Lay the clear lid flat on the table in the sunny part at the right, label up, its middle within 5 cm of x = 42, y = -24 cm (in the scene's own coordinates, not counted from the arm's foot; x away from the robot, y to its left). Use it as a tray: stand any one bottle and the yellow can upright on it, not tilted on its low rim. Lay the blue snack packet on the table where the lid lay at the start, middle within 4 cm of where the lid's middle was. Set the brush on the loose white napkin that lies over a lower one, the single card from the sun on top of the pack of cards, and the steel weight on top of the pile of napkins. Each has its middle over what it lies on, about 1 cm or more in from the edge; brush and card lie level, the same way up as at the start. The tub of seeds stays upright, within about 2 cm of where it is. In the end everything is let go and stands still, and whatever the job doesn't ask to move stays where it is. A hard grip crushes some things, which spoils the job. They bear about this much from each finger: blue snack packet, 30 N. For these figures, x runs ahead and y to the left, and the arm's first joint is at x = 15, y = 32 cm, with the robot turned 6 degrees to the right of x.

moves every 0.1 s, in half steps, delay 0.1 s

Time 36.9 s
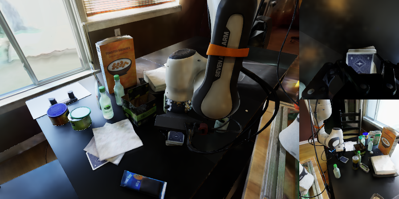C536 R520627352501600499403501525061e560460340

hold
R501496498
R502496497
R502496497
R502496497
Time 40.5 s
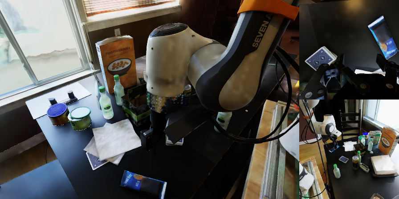C536 R503607327498600499425498434072e572450331

R448536456503448495500
R446538457503448495500
R458532474502462497500
R460532477502466497500
R464532482503468495500
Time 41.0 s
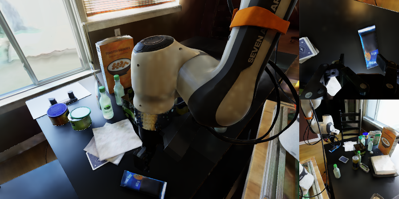C536 R497610318498600499446498416072e566454331

R465530481503468495500
R471526486503476495500
R471524489502478497500
R474524493504480498500
R475522494504482498500
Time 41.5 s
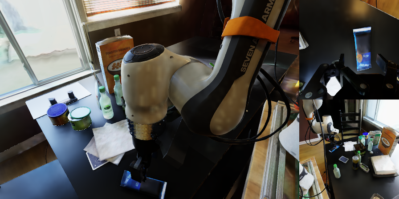C536 R493612314499600498460498408072e563456330

R475522494504482498500
R475522494505482496500
R475522494505482496500
R479522496505486496500
R481520500502490497500
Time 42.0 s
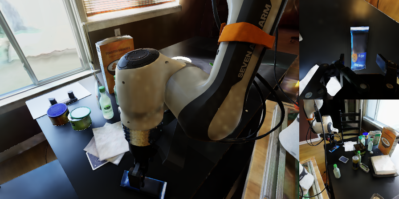C536 R491613311499600499469499405072e561458330

R485518505502494497500
R488518509504496498500
R488516511
R488516511
R488514511
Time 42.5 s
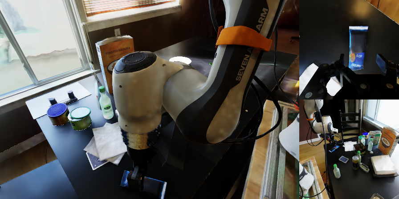C536 R490614310499600499472499404072e560459330

R491512511
R495506508
R500502504
hold
R503496499
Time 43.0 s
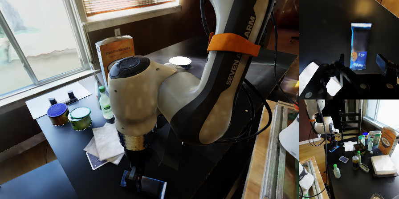C536 R489616312500600500472500404072e558461331

R503496499
R504496498
R504496498
R503496499
R503496499
R503496499
R503496499
R501518494500500500495
R499534490500500500495
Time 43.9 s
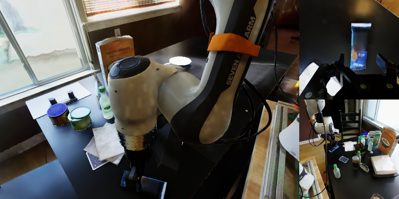C536 R489616312500600500471500404071e557461331

R498548487
R496546488
R487548490
R483546494
R480544497
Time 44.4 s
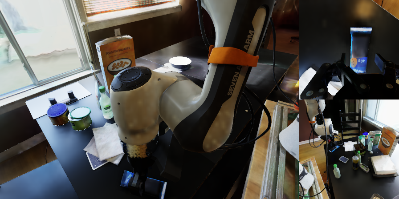C536 R491621311502600501471502404067e555463329

R483542497
R483540497
R484538495
R484536495
R484534495
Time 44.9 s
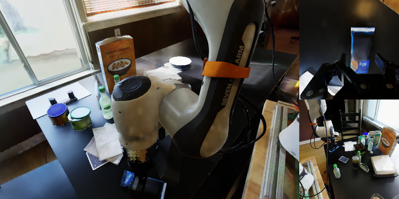C536 R491625311502600501471502404067e552466329

R484528495
R483522497
R483518497
R485516498
R486516496
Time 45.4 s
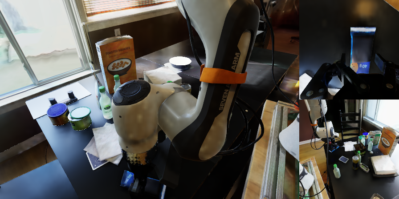C536 R490627311502600501471502404067e551468329

R486516496
R489516495
R492512497
R496506500
hold
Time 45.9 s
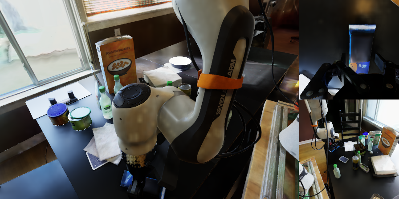C536 R489629310500600500471500404067e549470328

hold
R500496500
R502496501
R503496499
R503496499
R503496499
R503496499
R503496499
R503496499
R502496501500500500481
R502496501500500500481
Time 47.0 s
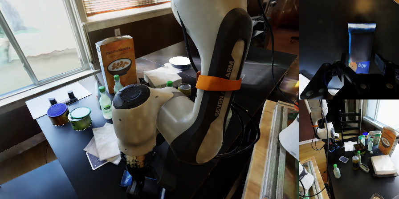C536 R488629310500600500471500404066e549470328

R502496501500500500483
R502496501500500500493
R504498500
R504498500
R504498500
R504498500
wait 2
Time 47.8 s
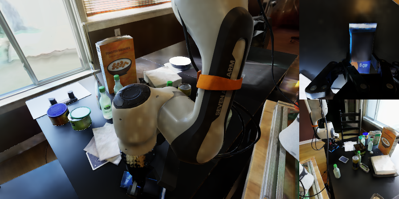C536 R489629310500600500471500404047e549470328

hold
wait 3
R499472502
R499442502
R500446500
R506458501
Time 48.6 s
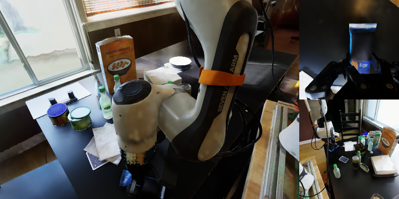C536 R488624310498600500471500404047e551468329

R511478502
R512492500499502494500
R510500499499502494500
R507502500499502494500
hold
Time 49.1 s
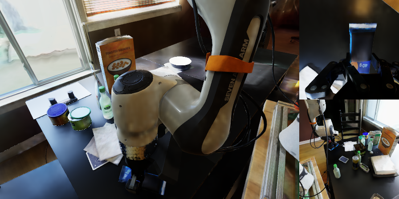C536 R489622310499600501470500404047e554464329

hold
hold
R496498500
R494498501
R494498501
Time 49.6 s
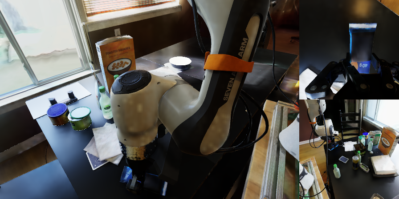C536 R489622310500600500470500405047e554464329

R494500501
hold
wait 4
R510496511
R517488522
R534476544
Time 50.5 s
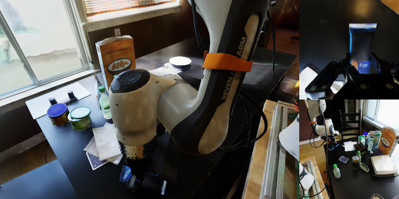C536 R489621311500600500470500404047e555463330

R547464560
R560454570
R566448572
R568446568
R568446566
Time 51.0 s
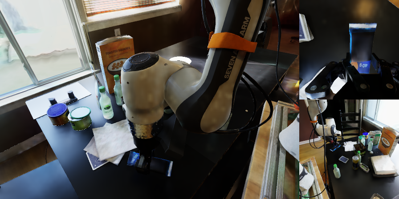C536 R496616324501600500470501405047e561458335

R569446564
R567446563
R566448565
R566448565
R566448565
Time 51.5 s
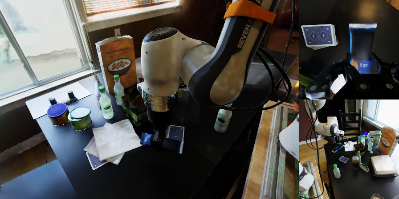C536 R506608337501600500470500405047e573451338

R566448565
R565446566
R565446566
R565446566
R564448568
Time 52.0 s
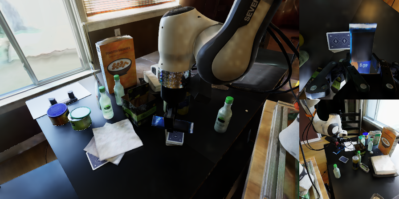C536 R516600350501600499470499405047e585445337

R564448568503512502500
R564448568503524502500
R564448568503534502500
R564450571504538500500
R563452572504540500500
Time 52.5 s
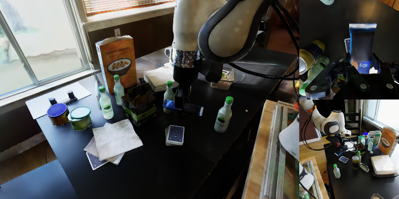C536 R527592363501600498457499410047e596441332

R562456574503542502500
R558462576503546502500
R557468578503546502500
R556474580504548500500
R554480580504548500500
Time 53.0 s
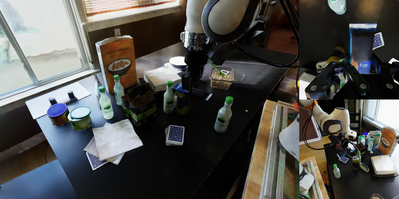C536 R537586378500600499436499423047e604439329

R550488583503550499500
R548492586503548499500
R543498590503548499500
R540502595504548498500
R536512598504548498500
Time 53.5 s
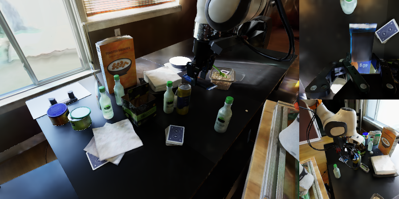C536 R546584392499600499417498445047e605439331

R535520599502546497500
R532530600502546497500
R531536602502546497500
R527542604502546497500
R524548605503548495500
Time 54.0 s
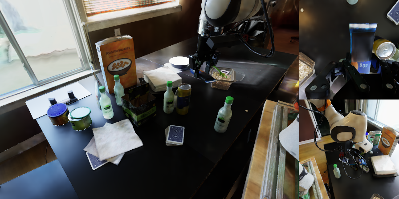C536 R554586408499600498405498470047e603441339

R522554605505548496500
R522560605505546496500
R520566604507546497500
R518570603507546497500
R517574602507546497500
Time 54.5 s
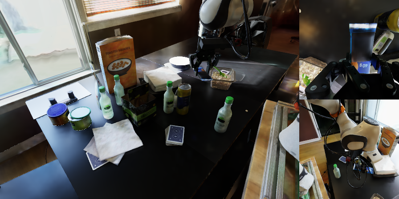C536 R558593421499600497400499494048e599444351

R516578599505546496500
R515580597504548498500
R514582596506548499500
R513586593506548499500
R513590588506548499500
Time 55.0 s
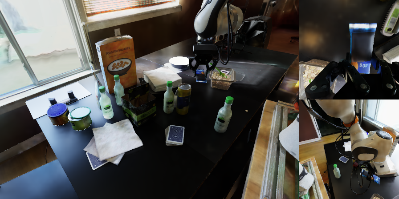C536 R562605437500600497403500524048e593453366

R507570568506536499500
R504572554506534499500
R502570542506534499500
R501568536506532499500
R503554530507524497500
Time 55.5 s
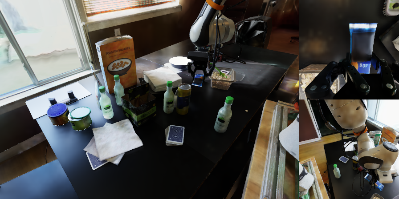C536 R564615443499600497409501541048e590461375

R503550525507520497500
R502544523508516498500
R502540520508514498500
R501538517508512498500
R501536517507512497500
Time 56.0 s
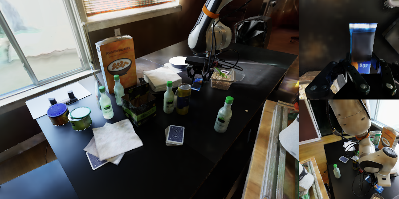C536 R564622445499600497412501548048e587466380

R499534516507512497500
R499534516507510497500
R499534516508510498500
R499528516508510498500
R500522514508508498500
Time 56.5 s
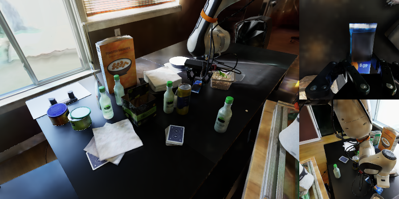C536 R564626445500600497414501551048e586469382

R500516514507508497500
R500512514506506499500
R500512514506506499500
R502512513506506499500
R503512511506506499500
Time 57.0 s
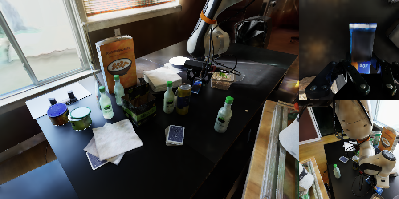C536 R564627446499600498415501552048e586470382

R502510508504504498500
R501506506
hold
hold
hold
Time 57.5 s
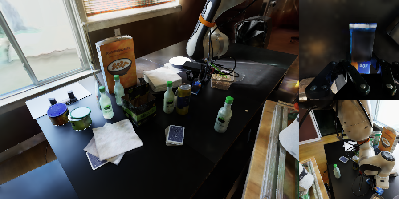C536 R564628447500600499416500554048e584471383

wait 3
R500498496
R500498496
R500498496
R500498496
R500498496500498500514
R500498496500498500514
R500498496500498500512
R500498496
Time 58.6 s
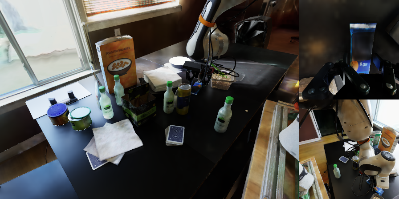C536 R564628447500600500416500554062e584471383

R502498497
R501498498
hold
hold
hold
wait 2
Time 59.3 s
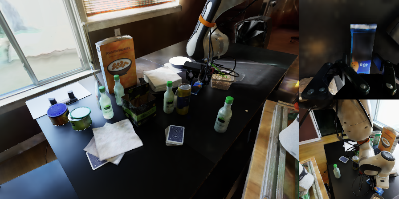C536 R564628447500600500415501553062e584471383

hold
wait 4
R500470500500494500520
R500442500500488500520
R498418492500476500518
R497402482497466501508
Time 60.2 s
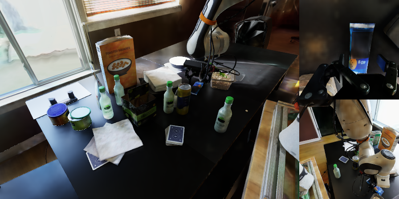C536 R563623448500600502412499548082e586467380

R494402461496460500500
R489406446494458499500
R483414433494456499500
R479420428495456497500
R477428424495456497500
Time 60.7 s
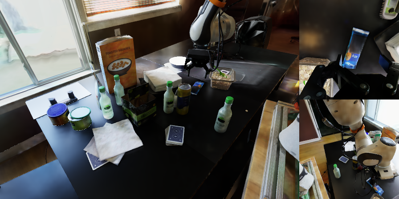C536 R560607442499600502403499523082e591456370

R474432420497456498500
R471436418497456498500
R469440417497456498500
R467444416495456497500
R467448416495454497500
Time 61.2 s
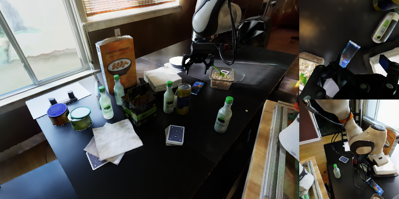C536 R553597430499600502400499498082e594449359

R466454415497454498500
R465458417497456498500
R463462416497456498500
R462464417498456496500
R475474442498468496500
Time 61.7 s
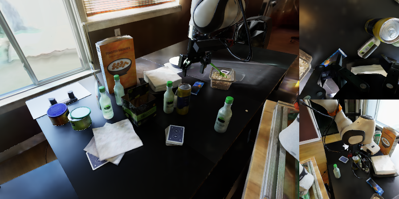C536 R545590414499600501405499469082e597444348

R473478448498472496500
R475482454497472498500
R474486455497474498500
R481488467497482498500
R480490471497484498500
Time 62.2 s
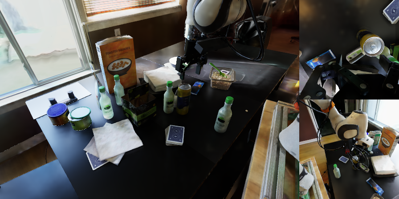C536 R539588404499600501413500450082e598442342

R481492474497486498500
R482492477497486498500
R482494477497488498500
R482494479497490498500
R483494482497490498500
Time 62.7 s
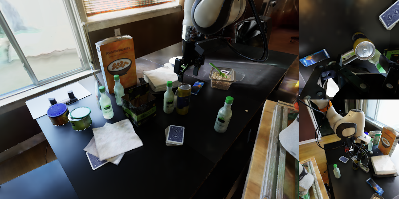C536 R537587400500600501418500443082e598441341

R484494483497490498500
R484494483497490498500
R489494488497494498500
R492494490
R496494495
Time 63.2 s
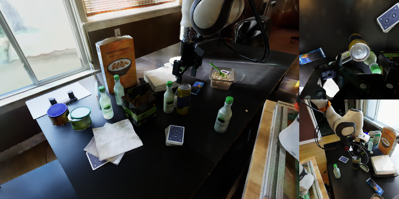C536 R535587398500600501421500439082e598441340

R497492498
R497492498
R497492498
R494494499
R493494500
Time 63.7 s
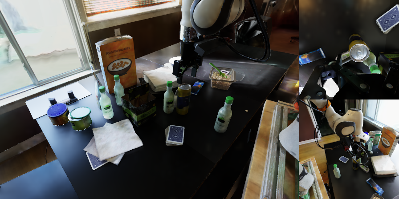C536 R535587397500600501421501438082e598441340

R494498501
R496500502
R496502502
hold
R497504501
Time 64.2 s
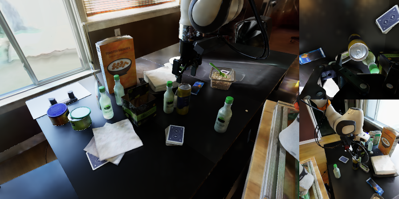C536 R534586397501600500421501438082e598441339

R498504499
R498504499
R500504500
R500504500
hold
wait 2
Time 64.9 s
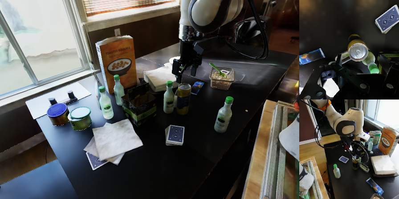C536 R534586397501600500421500439082e598441340

hold
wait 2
R498524503
R498542503
R497556505
R494546506
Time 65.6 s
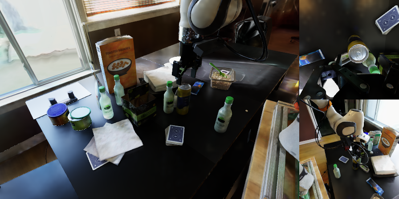C536 R535589397501600499421500439082e596442341

R495542508
R495536508
R495532508506498501500
R495528508506498501500
R496526507506498501500
